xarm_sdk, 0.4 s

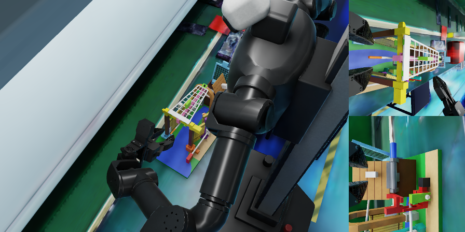R 125 -185 150, 82 -10 -56, 12 99 1, 20. L 257 161 180, -11 -86 -50, -99 13 0, 37. Camera -68 731 1265, 26 -50 -83, -89 -46 0
right.set_servo_cartesian([125.2, -185.3, 149.6, 179.1, 56.1, 172.3])
right.set_gripper_position(187)
left.set_servo_cartesian([257.5, 161.5, 179.8, 179.5, -60.3, -96.9])
left.set_gripper_position(338)

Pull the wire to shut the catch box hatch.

right.set_servo_cartesian([125.3, -185.3, 149.6, 179.1, 56.1, 172.3])
right.set_gripper_position(188)
left.set_servo_cartesian([257.9, 167.4, 180.5, 179.5, -59.9, -96.9])
left.set_gripper_position(342)
